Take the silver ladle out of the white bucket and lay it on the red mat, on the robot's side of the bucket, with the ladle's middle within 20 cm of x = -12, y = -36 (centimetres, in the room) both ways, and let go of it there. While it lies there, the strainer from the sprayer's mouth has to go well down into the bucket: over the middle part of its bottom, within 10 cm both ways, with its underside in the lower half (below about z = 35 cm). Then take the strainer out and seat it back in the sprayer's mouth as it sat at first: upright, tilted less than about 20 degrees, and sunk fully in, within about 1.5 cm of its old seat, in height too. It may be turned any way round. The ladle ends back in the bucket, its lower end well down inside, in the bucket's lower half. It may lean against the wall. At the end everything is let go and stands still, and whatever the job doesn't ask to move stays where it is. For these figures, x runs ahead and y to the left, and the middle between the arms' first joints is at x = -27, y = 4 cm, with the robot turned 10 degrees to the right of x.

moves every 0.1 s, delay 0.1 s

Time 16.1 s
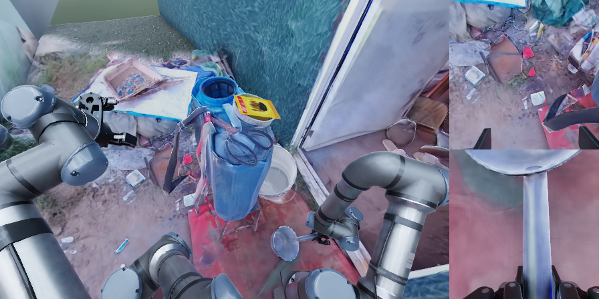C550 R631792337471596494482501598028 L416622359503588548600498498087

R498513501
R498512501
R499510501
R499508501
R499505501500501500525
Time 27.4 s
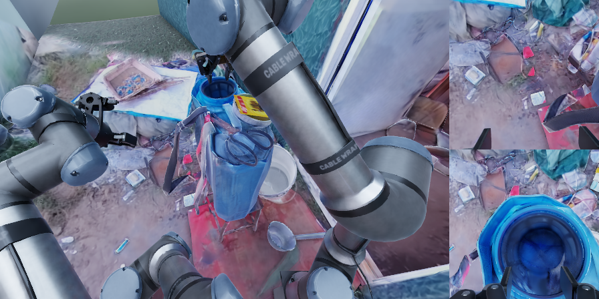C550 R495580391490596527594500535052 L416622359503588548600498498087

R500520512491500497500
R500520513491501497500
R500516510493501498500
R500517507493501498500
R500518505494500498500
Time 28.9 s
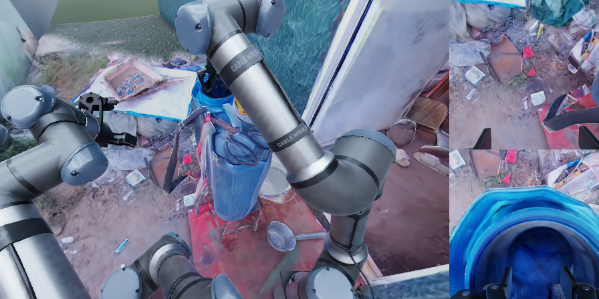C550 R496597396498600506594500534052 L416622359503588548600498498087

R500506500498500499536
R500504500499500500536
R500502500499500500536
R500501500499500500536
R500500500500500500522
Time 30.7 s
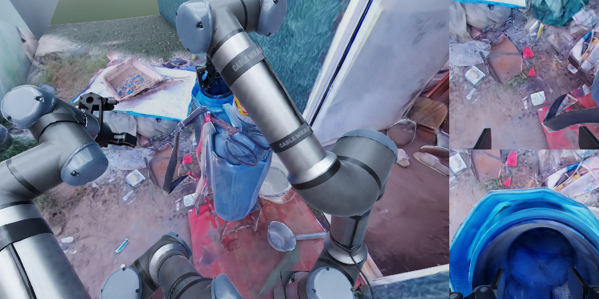C550 R496594395496599510594500534066 L416622359503588548600498498087

R500476497507500503522
R500474497508500503522
R500479497506500502521
R500479497506500503522
R500478497506500503521
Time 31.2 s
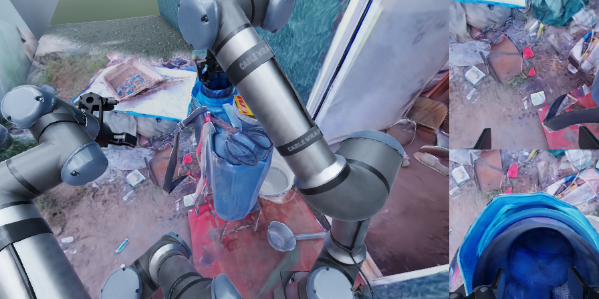C550 R495588395494598516594500534066 L416622359503588548600498498087

R500476496507500503522
R501475496508500503521
R501479496506500503521
R501479497506500503521
R500479497506500503521
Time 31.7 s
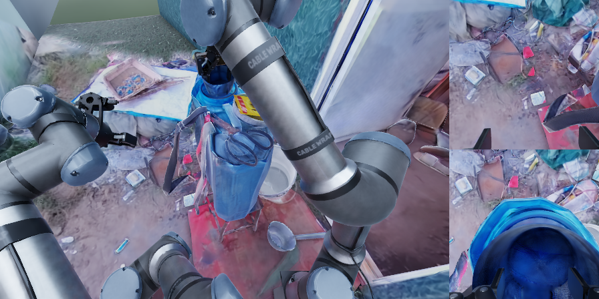C550 R495582394492597522594500534066 L416622359503588548600498498087

R500477497506500503521
R500475497507500503521
R500475497507500503522
R500480498505500502521
R500486499503500501521
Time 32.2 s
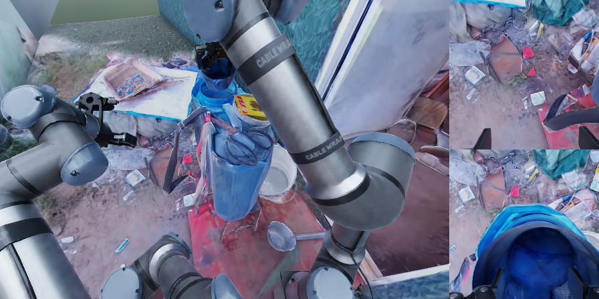C550 R495576393490595528594500534066 L416622359503588548600498498087

R500491499502500501521
R501495499501500500521
R500498500501500500521
R500499500500500500521
R500499500500500500521
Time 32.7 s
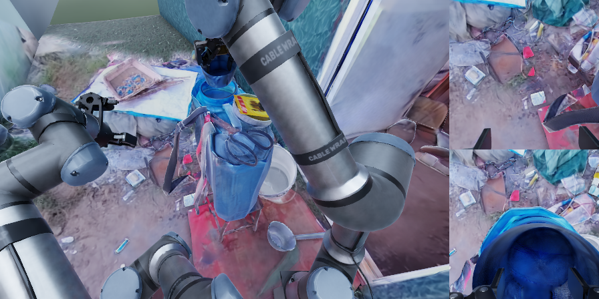C550 R495573393489595530594500534066 L416622359503588548600498498087

R500499500500500500521
R500500500500500500521
R500500500500500500521
R500500500500500500521
R502500501500500501521
R509499504499500504521
R520497509499500509521
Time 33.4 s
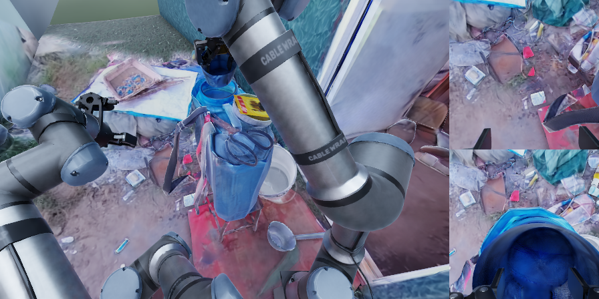C550 R495573393489595530594500534066 L416622359503588548600498498087

R535493513499500515521
R549490517500500521521
R562486517502499526521
R574482515505498530521
R584478510509496533521
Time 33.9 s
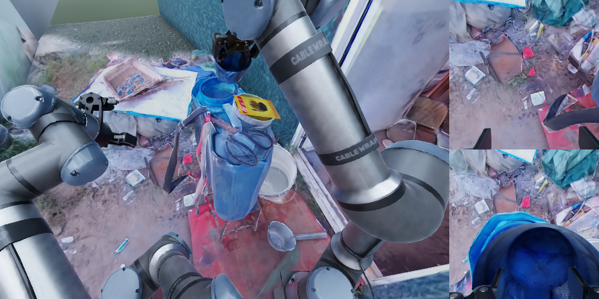C550 R506571397474592530593515534066 L416622359503588548600498498087

R591475501514495533521
R595474491519494532521
R595475480524494530521
R591477470527494526521
R583481462528494522521
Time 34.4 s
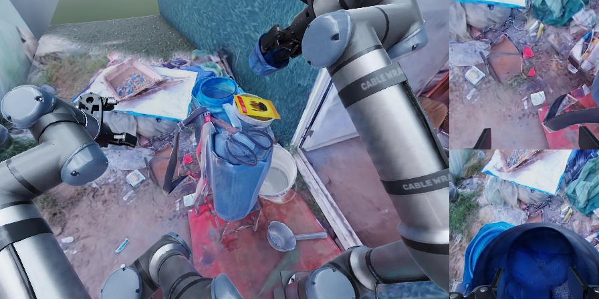C550 R536563396442569543580540544066 L416622359503588548600498498087

R571486458526494517521
R557490460523495513521
R541494467518496509521
R526496477512498505521
R515498486507499503521
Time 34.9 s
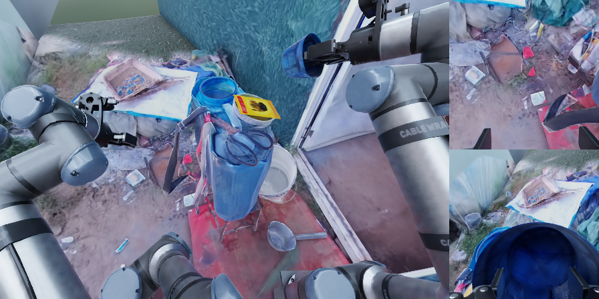C550 R553560385431549553572539557066 L416622359503588548600498498087

R508499492504500501521
R504499496502500501521
R502499497501500500521
R501499498501500500521
R500500499500500500521
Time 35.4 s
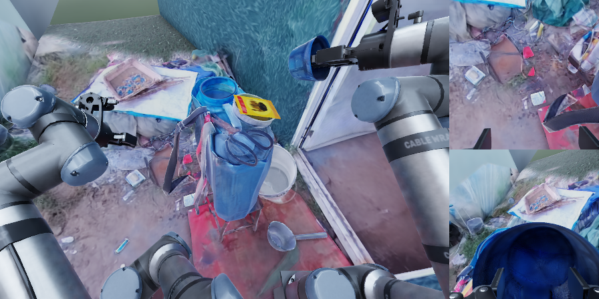C550 R556560382430546555571537559066 L416622359503588548600498498087

R500500499500500500521
R500500500500500500521
R500500500500500500521
R499508508499500499521
R499530528498501497521
R498567557495501493521
R497613587491502487521
R498602576492502489521
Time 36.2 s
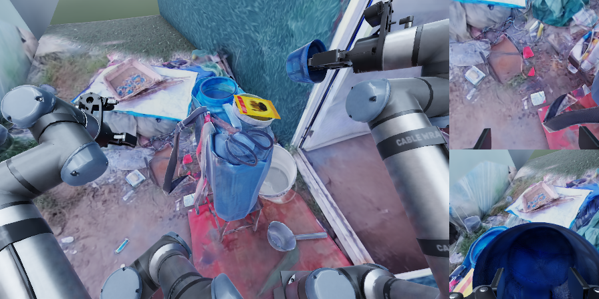C550 R556569390432549554573536558066 L416622359503588548600498498087

R498641590490502484521
R499610567492502488521
R500655578489501483521
R501622557491501486521
R501594541494500490521
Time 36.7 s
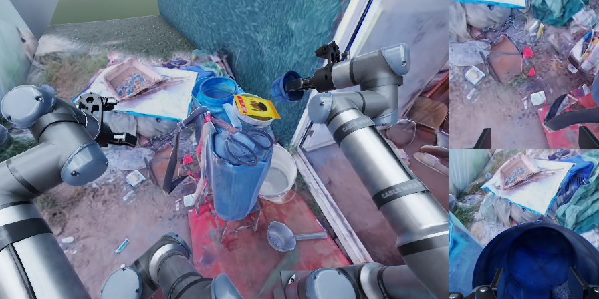C550 R556603412440563550578532553066 L416622359503588548600498498087

R503636546491500485521
R503608534493499488521
R507669539488498481521
R507637528490498484521
R506606519493499488521
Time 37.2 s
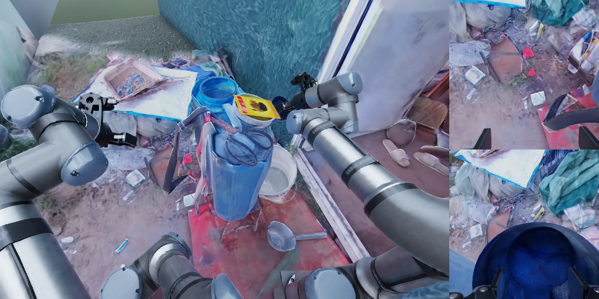C550 R558646427451576543583524551066 L416622359503588548600498498087

R511645513490497483521
R509615508492498487521
R517668499488496480521
R514634496490496484521
R512601494492497488521
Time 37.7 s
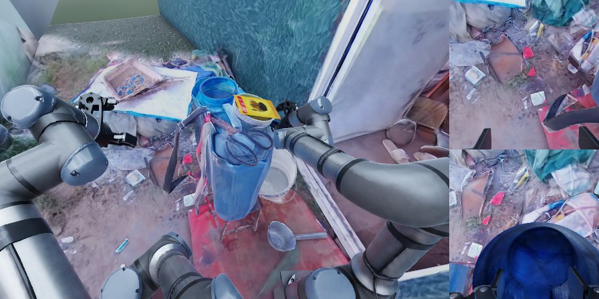C550 R561686430463587533585516551066 L416622359503588548600498498087

R519629481490495484521
R515600483492496488521
R524637468489494483521
R520607472491495486521
R527626459489493483521
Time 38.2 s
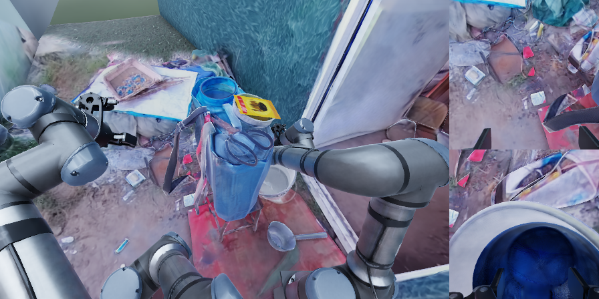C550 R566720424475594523584509554066 L416622359503588548600498498087

R521594466492495487521
R525601458491494486521
R526595455491494486521
R523580460492494488521
R517557470494495491521
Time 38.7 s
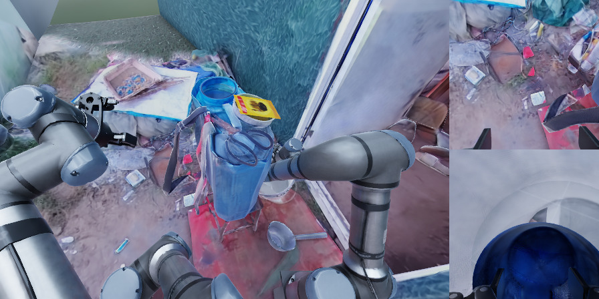C550 R573750412488599512581503558066 L416622359503588548600498498087

R511535481496497495521
R506519489498498497521
R503510494499499499521
R502505497499500499521
R501503498499500500521
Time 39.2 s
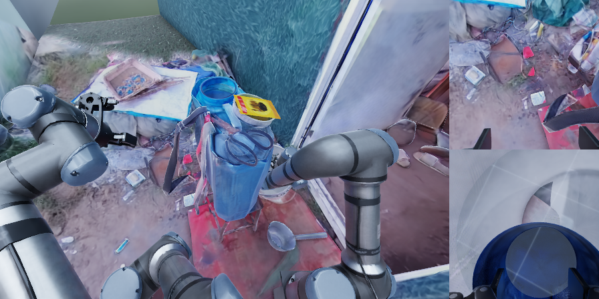C550 R576758407491599509580502560066 L416622359503588548600498498087

R500502499499500500521
R500501500500500500521
R500500501500500500521
R500500501500500500521
R500499501500500500521
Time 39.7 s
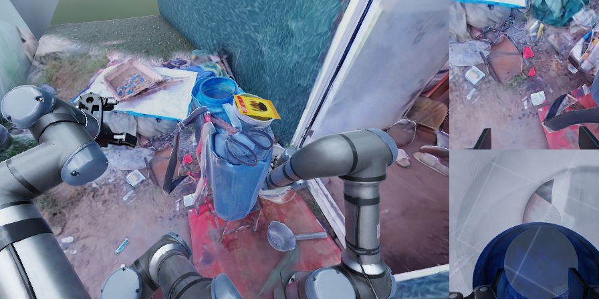C550 R576759407492599508580502560066 L416622359503588548600498498087

R500499501500500500521
R500499500500500500521
R500500500500500500521
R500500500500500500521
R497492505501501501521
R491472516503502504521
R481438533507505509521
R470395550511507515521
R474406543509506513521
R469369550512508518521
R477397536509506514521
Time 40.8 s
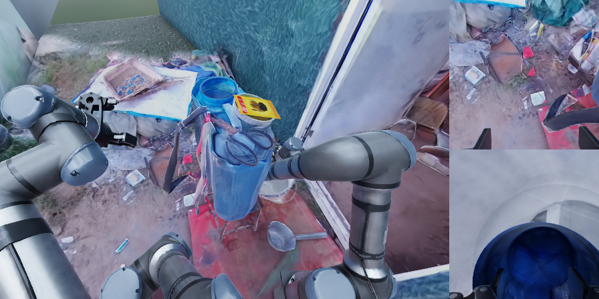C550 R570737418482597517583506556066 L416622359503588548600498498087

R472354538512507519521
R479384527509505515521
R475335525513506520521
R481369516510505516521
R487400510508504512521
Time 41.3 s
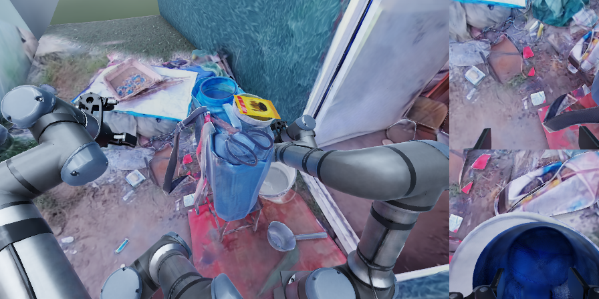C550 R563697429467590530584514552066 L416622359503588548600498498087

R485358501510504517521
R489388498508503513521
R486328484512503520521
R490362484510502516521
R493394485507502512521
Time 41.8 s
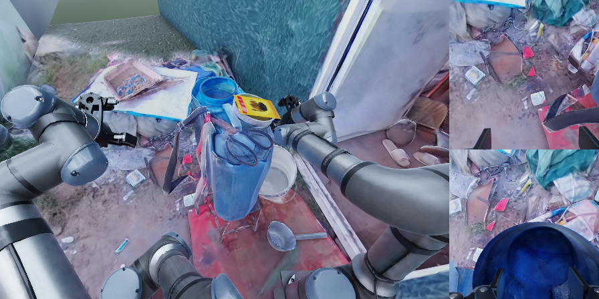C550 R559658429455580540583522551066 L416622359503588548600498498087

R493357467510501516521
R495389471507501512521
R495340446511500518521
R497373453509500514521
R498404462507500511521
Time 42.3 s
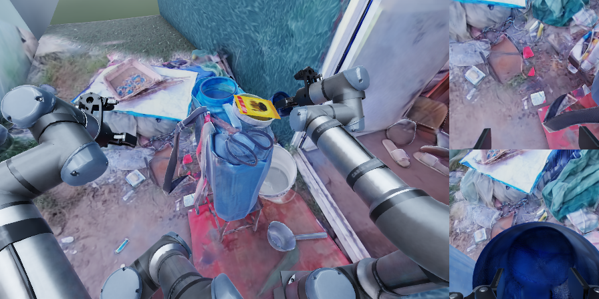C550 R557619419444568548580529552066 L416622359503588548600498498087

R499380442508499513521
R500409453506500510521
R501379428508499513521
R501406441507499510521
R502394426508498512521
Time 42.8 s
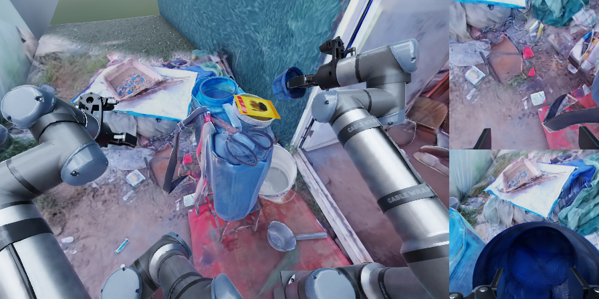C550 R556587403437557553576534555066 L416622359503588548600498498087

R502399423508498512521
R502414431506498510521
R501439448505498507521
R501463467503499504521
R500480482501499502521
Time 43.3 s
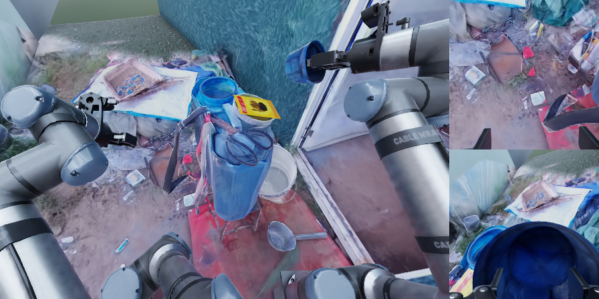C550 R556563386431547555572537559066 L416622359503588548600498498087

R500490491501500501521
R500495495500500501521
R500498498500500501521
R500499499500500501521
R500500500500500500521
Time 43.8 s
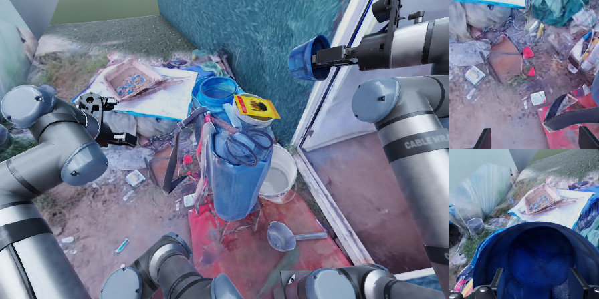C550 R556560382430546555571537559066 L416622359503588548600498498087

R500501500500500500521
R500501501500500500521
R500502501500500500521
R500501501500500500521
R500501501500500500521
R500501500500500500521
R500500500500500500521
R497500503499500499521
R490501509495501498521
R479502518490501496521
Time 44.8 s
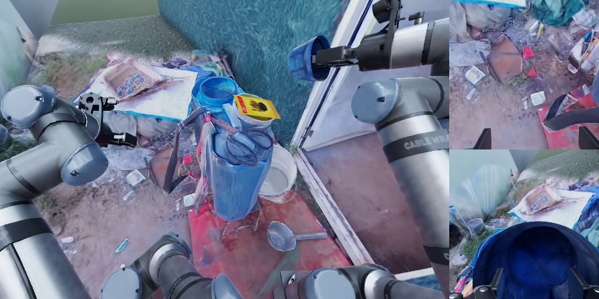C550 R555560382430546555571537559066 L416622359503588548600498498087

R465504528485503493521
R450508534480504489521
R436512537476505484521
R423516535475505480521
R413520529475506475521
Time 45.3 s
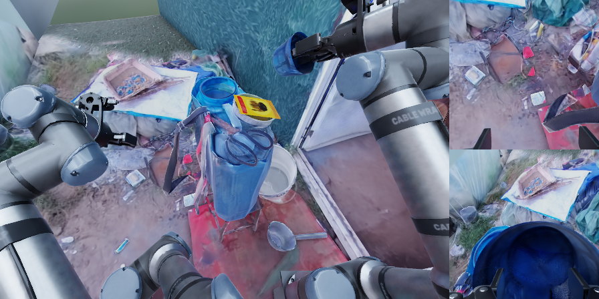C550 R542562393437562547577541549067 L416622359503588548600498498087

R407522519477506471521
R406523509480506468521
R408523498485505467521
R413521489490504466521
R422518483495502468521
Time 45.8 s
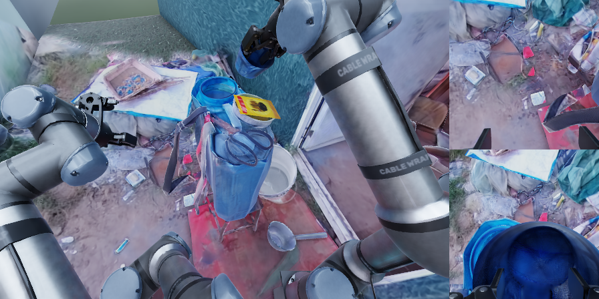C550 R517568398459585533589528536067 L416622359503588548600498498087

R433514480498501471521
R446510481501500476521
R460506484502500482521
R475504489502500489521
R486502493501500494521
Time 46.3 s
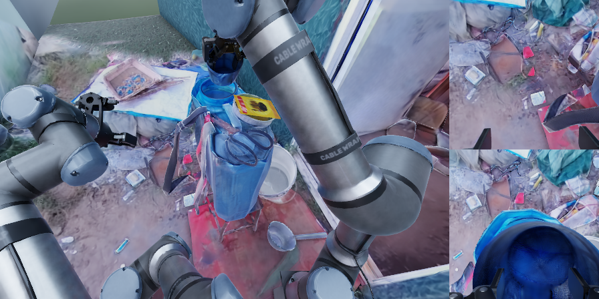C550 R497573394486594530594503534067 L416622359503588548600498498087

R493501496501500497521
R497500498500500498521
R498499499500500499521
R499499500500500499521
R500499500500500500521
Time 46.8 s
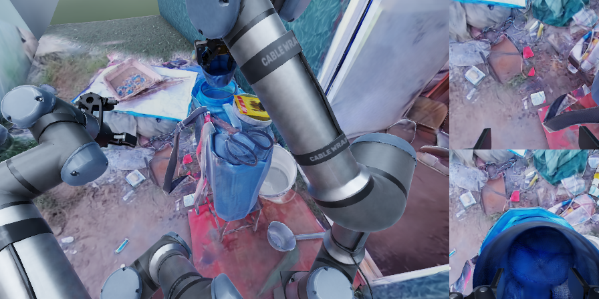C550 R495573393489595530594500534067 L416622359503588548600498498087

R500500500500500500521
R500500500500500500521
R500500500500500500521
R501506500499500499521
R501512501497500499521
R501518502495500498521
R501522502494500498521
